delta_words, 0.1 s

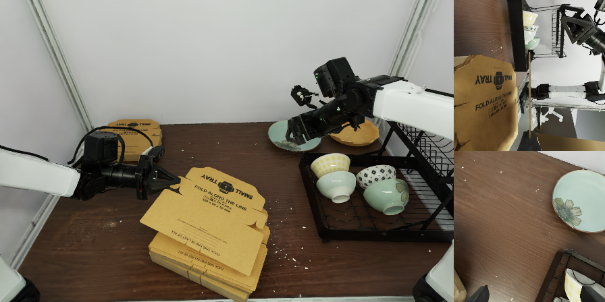R 190 441 592, -29 78 56, 89 1 45, 81. L -137 492 470, 98 19 3, 20 -98 -7, 1. Camera 654, -1 65 76, 100 2 0

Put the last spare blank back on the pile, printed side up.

R tipaway 0 close 1 L right 2 down 3 tipaway 1 close 1
